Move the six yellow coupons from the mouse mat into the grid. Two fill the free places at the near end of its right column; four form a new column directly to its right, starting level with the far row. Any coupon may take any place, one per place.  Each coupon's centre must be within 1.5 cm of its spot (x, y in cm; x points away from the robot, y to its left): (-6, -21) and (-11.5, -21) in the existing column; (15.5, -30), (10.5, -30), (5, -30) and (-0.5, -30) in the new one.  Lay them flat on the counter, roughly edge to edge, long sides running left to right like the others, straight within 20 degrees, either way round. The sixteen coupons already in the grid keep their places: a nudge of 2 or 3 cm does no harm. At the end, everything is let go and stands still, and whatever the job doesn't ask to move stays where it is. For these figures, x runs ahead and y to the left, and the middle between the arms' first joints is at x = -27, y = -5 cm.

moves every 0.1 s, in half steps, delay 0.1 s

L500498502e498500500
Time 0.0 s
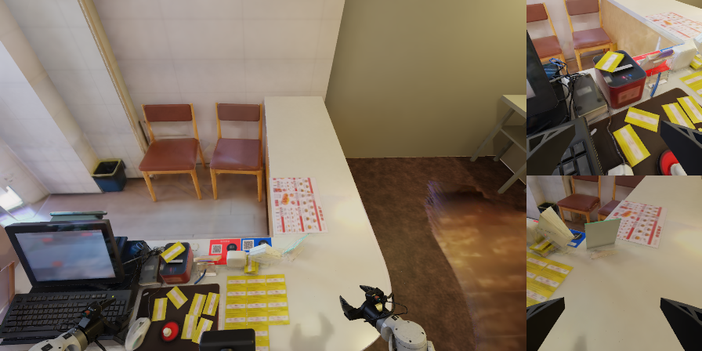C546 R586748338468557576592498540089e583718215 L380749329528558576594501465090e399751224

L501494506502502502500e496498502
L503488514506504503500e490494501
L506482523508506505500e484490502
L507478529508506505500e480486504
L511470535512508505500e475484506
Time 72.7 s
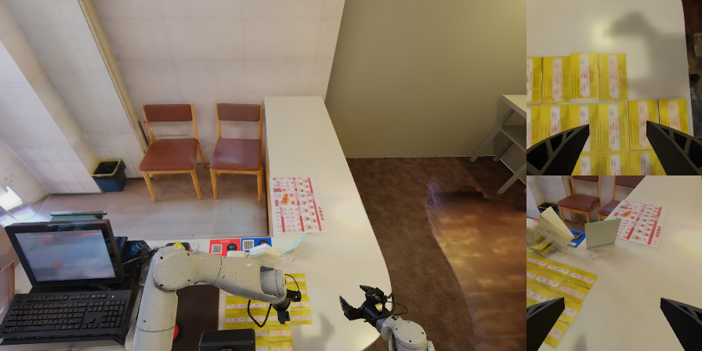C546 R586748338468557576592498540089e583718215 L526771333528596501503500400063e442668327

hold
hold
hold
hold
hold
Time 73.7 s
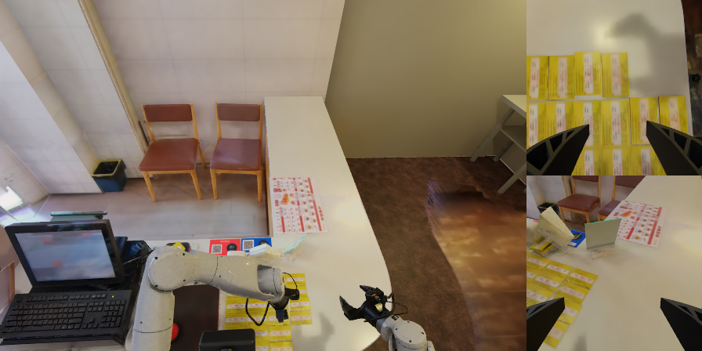C546 R586748338468557576592498540089e583718215 L526771333528596501503500400063e440666326

hold
hold
hold
hold
hold
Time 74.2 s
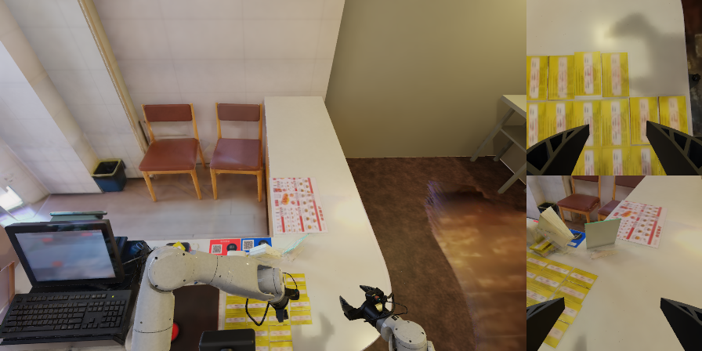C546 R586748338468557576592498540089e583718215 L526771333528596501503500400063e440666326

done
